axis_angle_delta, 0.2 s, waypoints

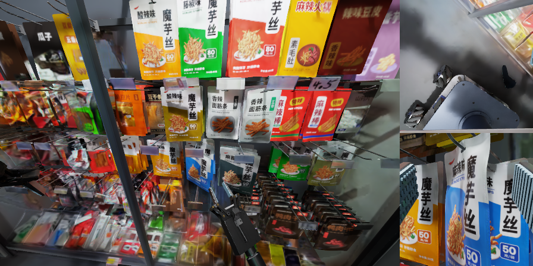R 497 -75 88, 81 40 43, 44 -90 0, 60. L 344 490 197, 29 -1 -96, 60 -78 19, 84. Base. Camera 93 -1 503, 93 0 -38, -1 -100 -1

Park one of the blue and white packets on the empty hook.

right position: 3.4 0.4 0.6; rotation: 0.16 0.10 0.98 12.8; gripper: 4.5
left position: 0.0 0.0 0.0
base: 0.0 0.0 0.0
